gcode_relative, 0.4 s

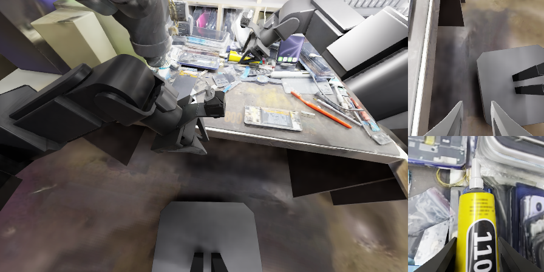R 748 -118 29, 27 54 -79, 96 -17 21, 40. L 350 29 64, -9 -60 -80, -99 15 0, 28. Base. Camera 219 25 324, 51 0 -86, 2 -100 0

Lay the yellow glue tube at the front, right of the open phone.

T1 G91 G1 X-2.8 Y0.0 Z3.6 A-0.4 B0.2 C0.2 S0.0
T2 G91 G1 X1.2 Y1.4 Z0.0 A0.2 B-0.1 C0.3 S27.2
